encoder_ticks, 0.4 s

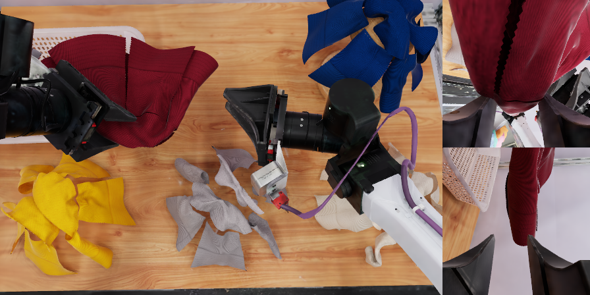R joints 22 93 60 18 -57 -96, 386 -18 269, 18 97 -13, 13 11 98, 38. L joints -13 99 117 -83 15 -63, 334 153 312, 34 -35 -87, 63 -60 49, 45. Camera 149 1 823, 28 0 -96, -2 -100 0
2298,3103,2736,2255,1402,959,38,1899,3174,3379,1107,2219,1337,45

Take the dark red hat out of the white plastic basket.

2301,3106,2757,2281,1350,942,38,1899,3168,3378,1121,2228,1339,0
